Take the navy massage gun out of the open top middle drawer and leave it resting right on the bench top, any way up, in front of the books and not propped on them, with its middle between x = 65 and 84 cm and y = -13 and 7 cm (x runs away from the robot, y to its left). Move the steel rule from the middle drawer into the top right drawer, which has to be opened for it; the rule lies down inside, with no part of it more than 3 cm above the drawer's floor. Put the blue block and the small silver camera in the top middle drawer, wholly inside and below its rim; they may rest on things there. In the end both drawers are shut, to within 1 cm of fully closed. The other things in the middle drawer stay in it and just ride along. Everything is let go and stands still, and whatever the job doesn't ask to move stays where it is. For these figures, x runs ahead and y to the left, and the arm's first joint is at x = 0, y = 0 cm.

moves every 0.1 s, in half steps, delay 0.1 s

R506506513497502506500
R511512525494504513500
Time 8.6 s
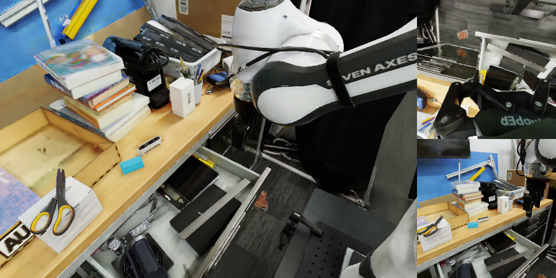C544 R520614367507598517458518411084e605508286

R528528561486512532488
R541544590480516547488
R560558624474522564480
R570568642471528572489
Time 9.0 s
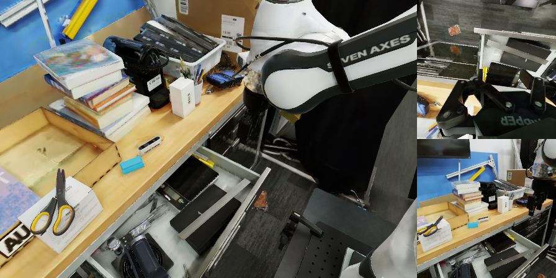C544 R524619378488599508449500414072e606508291

R565572647471530574478
R542554610482522553488
R527550605483520544488
R506532584492514531500
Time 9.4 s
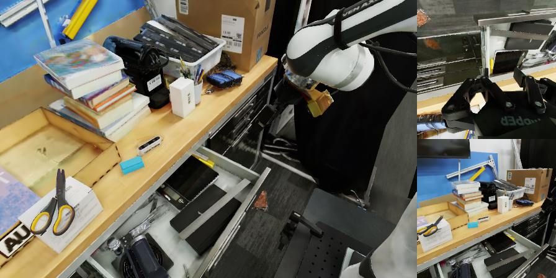C544 R536628394455589498442469425050e605508303

R507540590486518536488
R509530586490514530488
R521542602487520538488
R518534596492516529500
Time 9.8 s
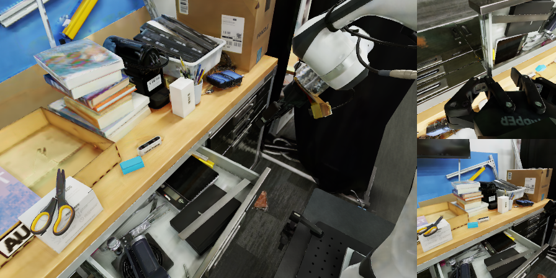C544 R537633404436577496443450435038e592510314

R525552620489524540500
R529570637484530546500
R533592651479538557500
R538614657475542560500
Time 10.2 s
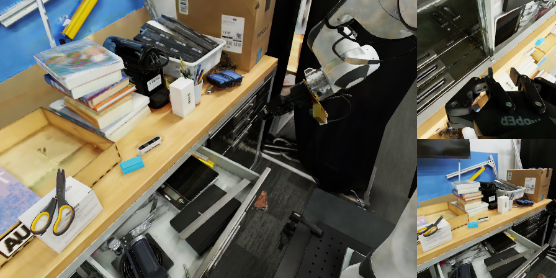C544 R540636420418557504450430450038e574520331

R525626652471546560500
R512624646472550562500
R497614639470554564500
R489602636468556565500
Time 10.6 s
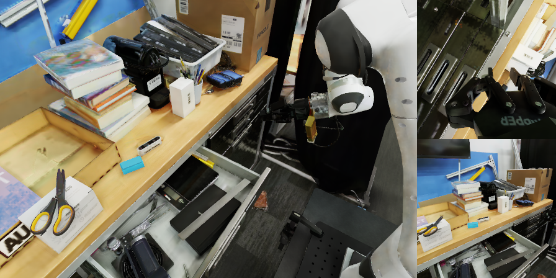C544 R544654440407530523464411473038e568541355

R488588630470554562500
R490578626472552562500
R488560612476544553500
R484546601481536545500
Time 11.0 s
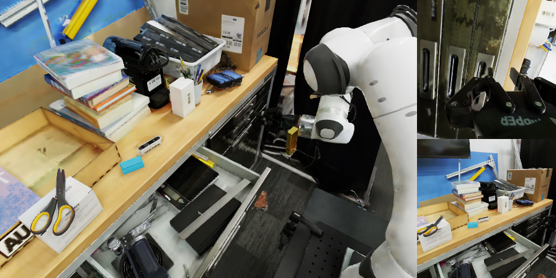C544 R542668456412509546487401493038e571559367

R473528586488524532500
R461514575491516521500
R462504563494508513500
R466500553495506507500
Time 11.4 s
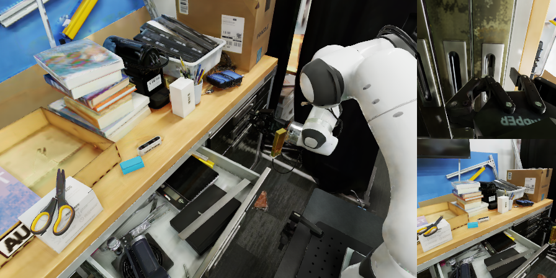C544 R537672465416500554499400498038e573568370

R483498538497504504500
R495502527
R502504518
R506506513
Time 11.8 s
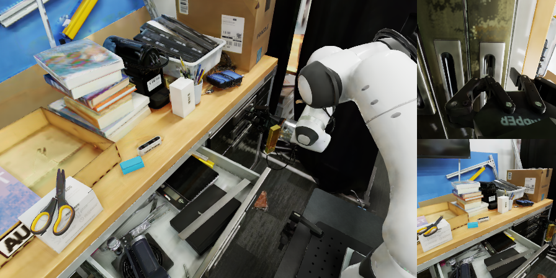C544 R534671468416499554500400498038e572569370

R506504513
R506504513
R503502512
R503500508
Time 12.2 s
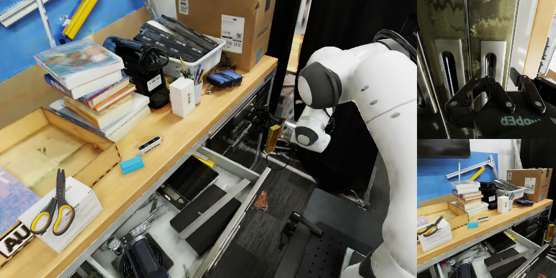C544 R534672469416499555500400499038e572570371

R500500504
hold
hold
hold
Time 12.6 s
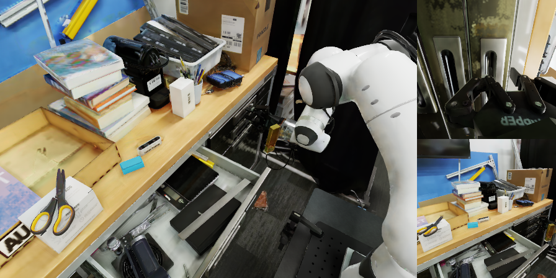C544 R535672470417499556501400500038e573570371

hold
R496500502
R495500505
R491500507
R489502509
R489502511
R489502511
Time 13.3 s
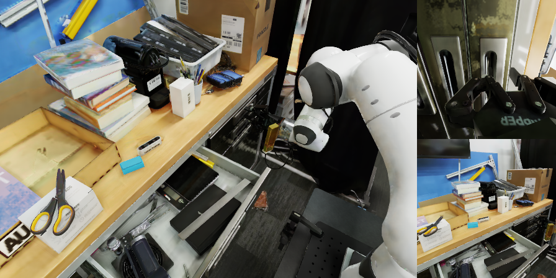C544 R533672471417499556501400500038e572570371

R487502512
R487502512
R487502510
R487504510
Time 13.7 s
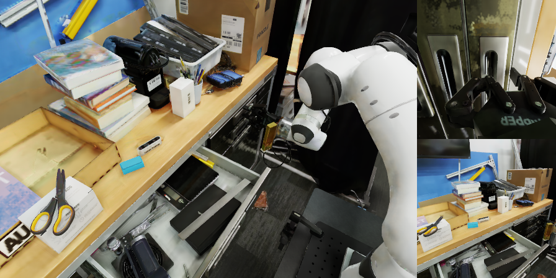C544 R532672473417499556501400500038e572571371

R491504505
R494504503
R494502503500500498462
R494502501500500498462
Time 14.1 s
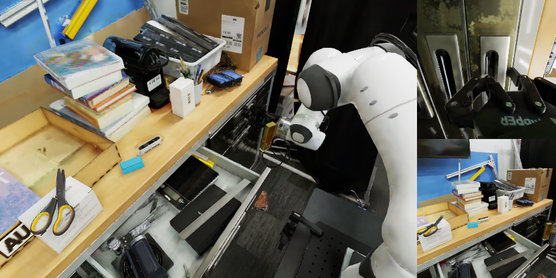C544 R532672474417499556501400500035e572572371

R494500501500500498465
R490500499500500500475
R492502499500500498478
R492502499500500498478
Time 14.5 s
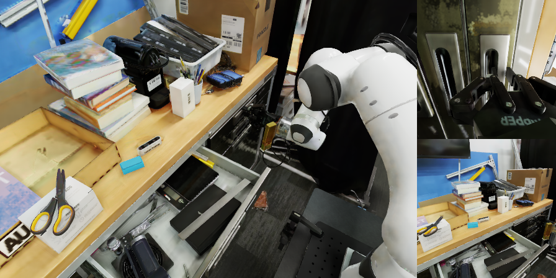C544 R532672474417499556502400500023e573572371

R492502499500500498478
R492502499
R492502499
R492502499
R492502499
R492502499
R492502499
R492502499
R492502499
R492502499
R492502499
R492502499
R492502499
R492502499
R492502499
R492502499
R492502499
R492502499
R503502492
R514500484
R538500467
R564500450
R588500432
R611500418
R622500410
R625500408
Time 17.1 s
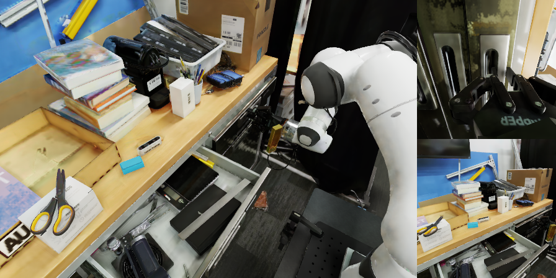C544 R541672468417497556503400499023e576570371

R623500408
R620500410
R616500413
R614498413
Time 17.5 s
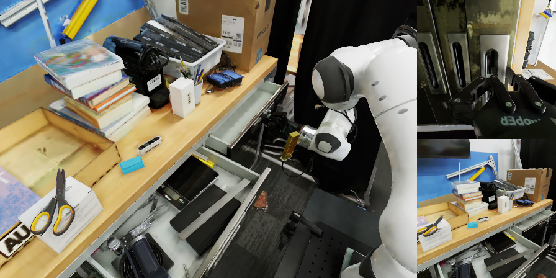C544 R555672459417497556503400499023e582567372

R611498418
R607498420
R588498430
R571498443
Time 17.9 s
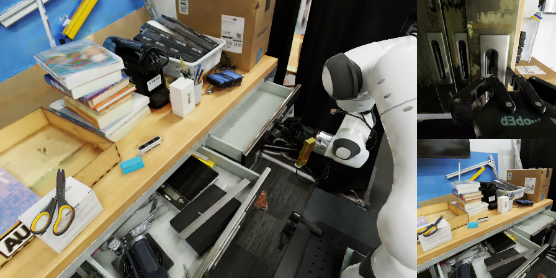C544 R567672451417497556503400499023e587566372

R549498458
R534498467
R525498475498500496516
R521498477498500496516
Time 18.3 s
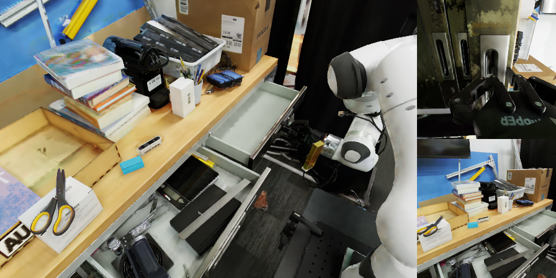C544 R570672448417497556503400499023e589566372

R521498477498500496516
R510492483500500498509
R493484493
R482482500
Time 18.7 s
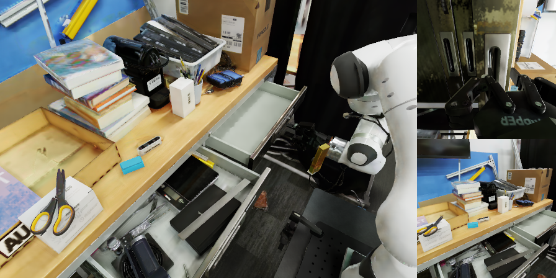C544 R575674445418501557500400502039e591565372

R480484504
R484492504
R490500501
R496504499
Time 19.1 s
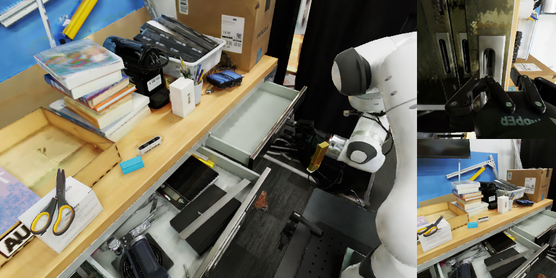C544 R573671446417499556501400500039e591563371

R500506498
R502506500
R502504502
R502504502
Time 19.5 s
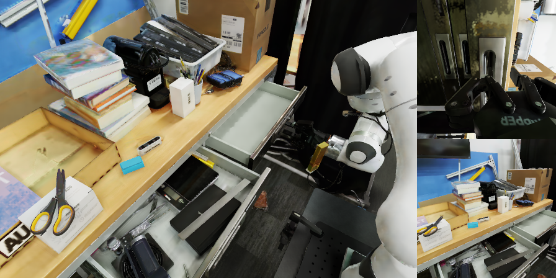C544 R573671445417499556501400500039e590563371

R502504502
R502504502
R502504502
R502504502
R502504502
R502504502
R502504502
R502502504
R502502504
R502500504
R502500504
R508496499500498498500
R515492492500498496500
R513468488492488483500
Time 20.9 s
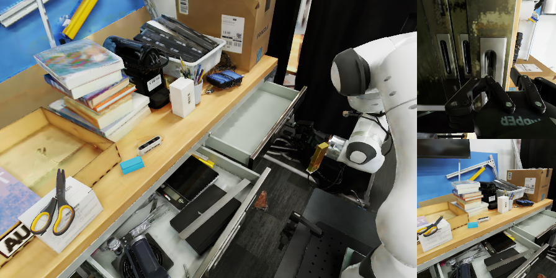C544 R574672445417500556500400500039e590562371

R504444483484478470500
R485412474472468451500
R470382470462462438500
R441376447455466431500
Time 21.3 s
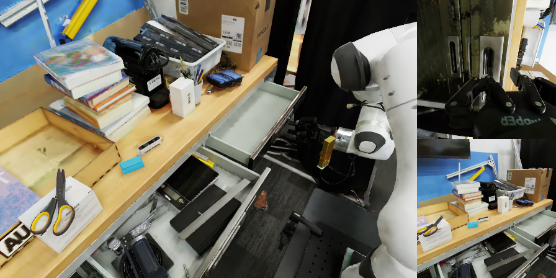C544 R576668444413517546484401506039e586555367

R420380425453470427500
R395402398450476426500
R382424378448480426500
R378440362450488426500
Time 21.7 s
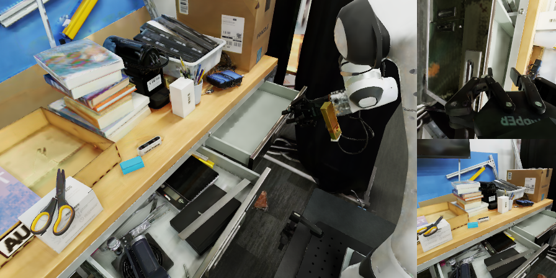C544 R565653438422558521445419520038e574531349

R381450358453494427500
R420462389467500450500
R432474390472510453500
R467486411482512466500
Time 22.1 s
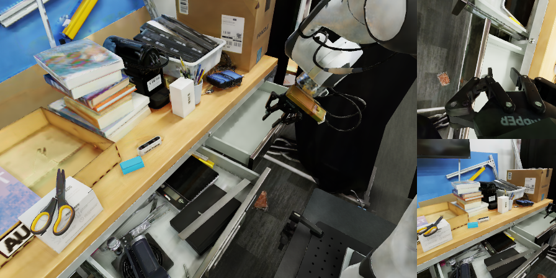C544 R545647420450586500418452532038e571517327

R463492402479516460500
R463490414484516468500
R451496401486522466500
R455498413490522471500
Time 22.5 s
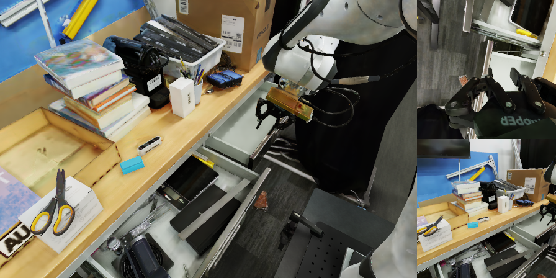C544 R540647409469595494413474541038e573513320

R451504399490528467500
R459504410493526473500
R453514397494534468506
R461512412497528476506
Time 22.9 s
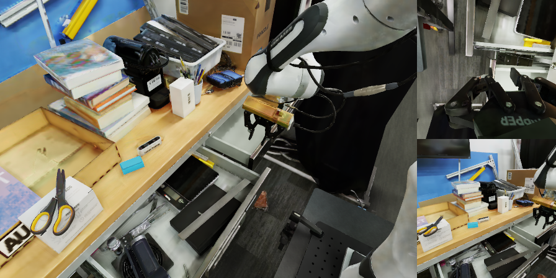C544 R533649397485599492415492553040e575511315

R450522393496536468505
R463518416497528476500
R456544409497528474500
R456570405497528474500
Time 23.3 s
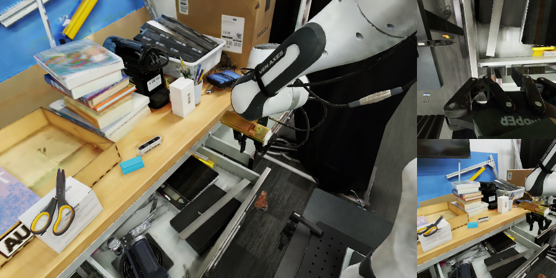C544 R526653384497600491423504564045e572512313

R465592418497522476500
R472604435500514482500
R483590462500510488500
R492572481501508492500
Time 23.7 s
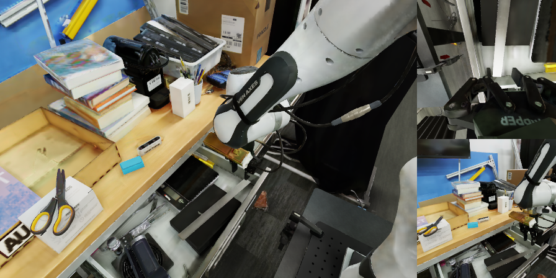C544 R520665372506599489429512569045e562515312

R498540496501506496500
R494518503
R493502505
R492498503
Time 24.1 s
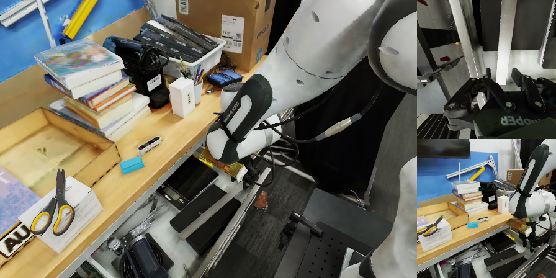C544 R521671371509599490430513571045e555518312

R492498501
R494498501
R496498499
hold
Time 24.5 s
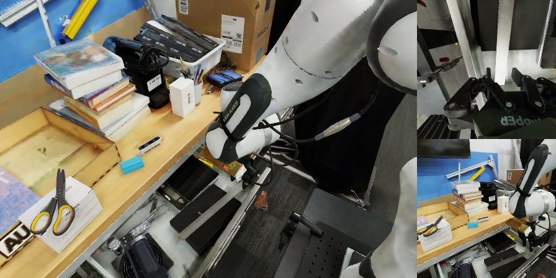C544 R520671372508599490431513571045e555518312

hold
hold
hold
hold
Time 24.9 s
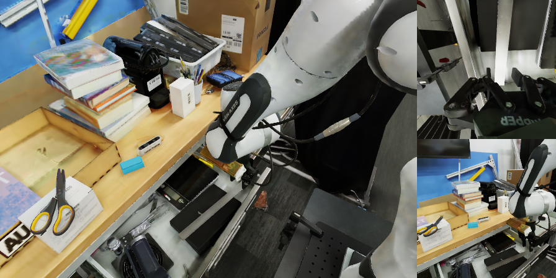C544 R520671372508599490431513571044e555518312

hold
R493508493
R484516488
R486530486
R490542487
R501548494
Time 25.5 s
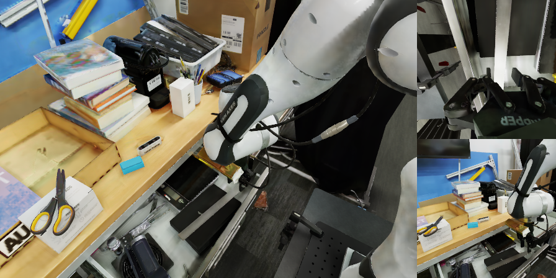C544 R517672369505599489432512572044e554519312

R508550499
R511540505
R509528507
R505518507
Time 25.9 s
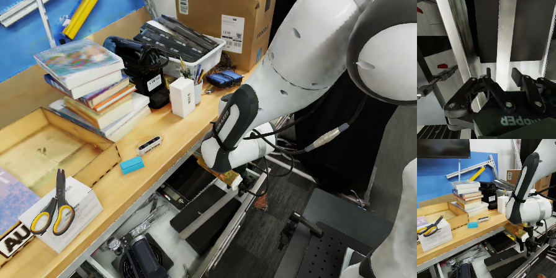C544 R518677368506599489432512572044e551521313

R501510508
R501508508500498498460
R501508506500498498460
R502508504500498498460
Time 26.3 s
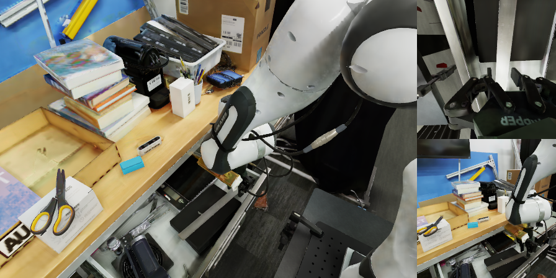C544 R517678369506599489431512572032e550522313

R502506500500498498468
R502504498500500500474
R502504498500500500474
R502504498500500500475
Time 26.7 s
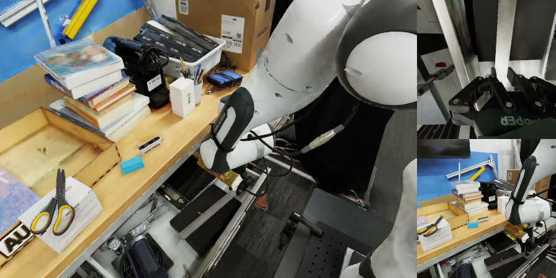C544 R517678369507599489431512571026e549522314

R502504498
R502504498
R502502498
R502502498
R502502498
R502502498
R502502498
R502502498
R502502498
R502502498
R502502498
R502502498
R502502498
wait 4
R502486498
R502472498504500501490
R502428498509500507490
R500386496515500510490
R502358502516500514490
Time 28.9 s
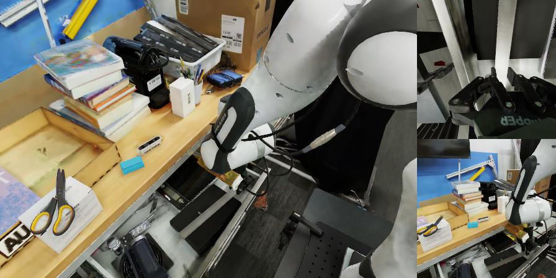C544 R518676371507599492430510571026e551521313

R504346500512502519490
R525378535506500519490
R545416569500500516490
R564450607497498508490
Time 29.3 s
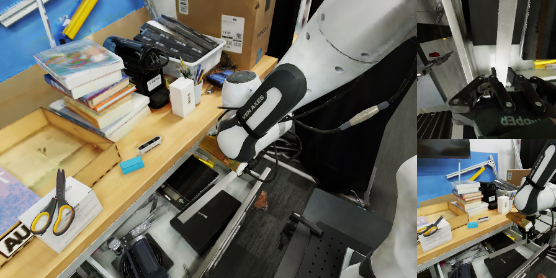C544 R518660377502600502429500570026e566513311

R572474638496494502490
R570484658496492500490
R566488675498490498490
R563494680498490496490
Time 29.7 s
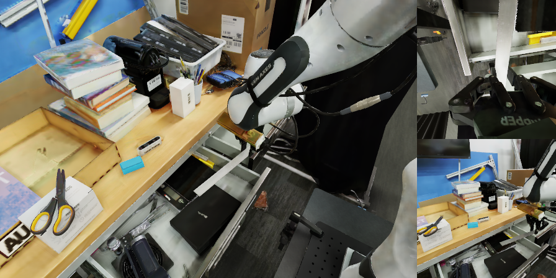C544 R530655400497600502427497568026e566515317

R559496680498488496490
R557496682496488497490
R555496685496488497490
R556494687496490497490
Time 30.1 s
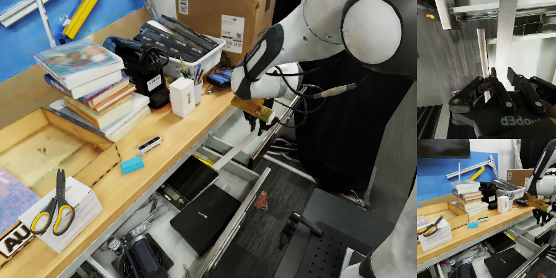C544 R540656422498600501424497565026e559522327

R556492689498490498490
R556490689498490498490
R556486690498490498490
R553486685498490500490
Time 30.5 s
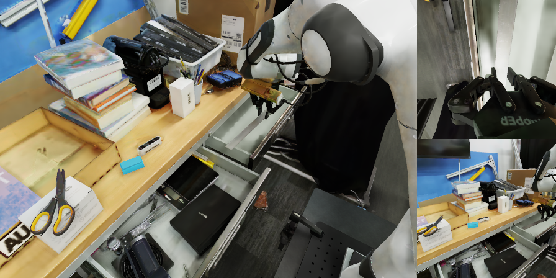C544 R551657451499600501421499561026e557536344

R549486679498490500490
R537514647498490500490
R525540618498492498490
R507578574500494498490
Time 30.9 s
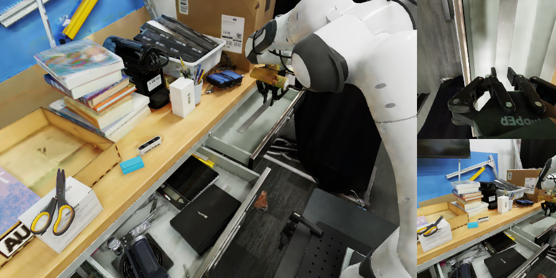C544 R558660470498600500419498559026e560549357

R493604541
R487598522
R486580520
R491546521
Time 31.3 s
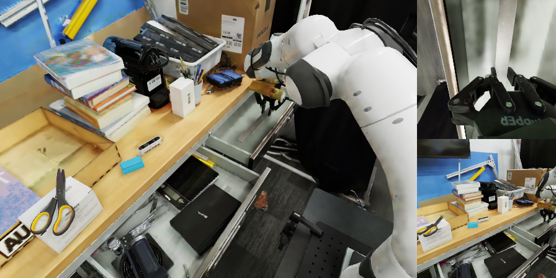C544 R558681473498600498418500557026e561564365

R495518525
R497498527
R501500524
R501500520
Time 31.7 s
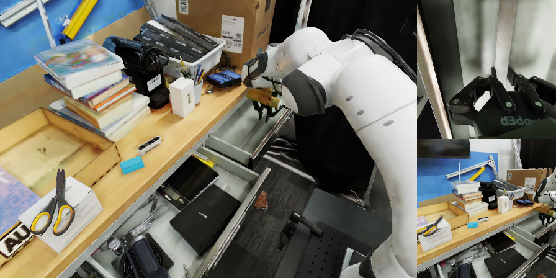C544 R558686474498600498418499557026e561568366

R502500518
R502500516
R502500514
R502500514502500498516
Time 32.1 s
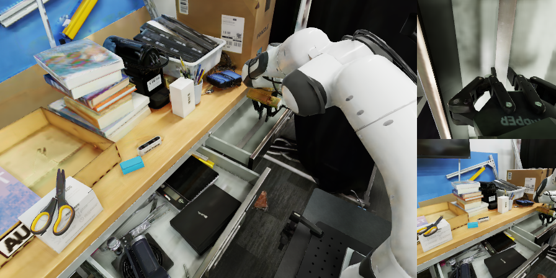C544 R558686474498600499418499557026e561569367

R502500514502500498516
R502500514502500498516
R503498512501500496510
R507496509
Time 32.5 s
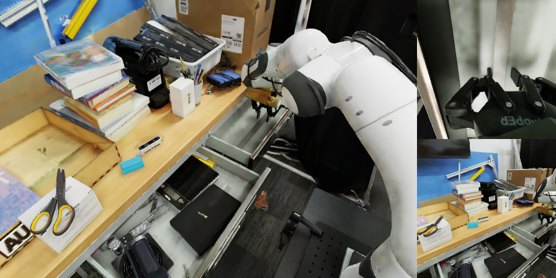C544 R557686475497600499418498557041e561570367

R509496505
R506496503
R506496501
R506496501
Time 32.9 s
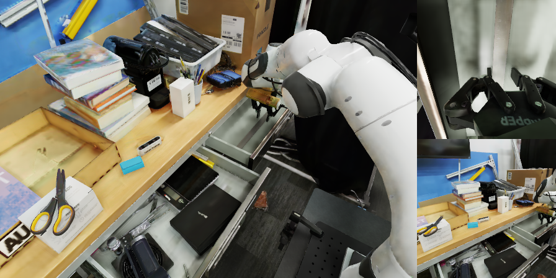C544 R557686476497600500418498557042e562570367

R506496501
R504496500
R504496498
R504496498
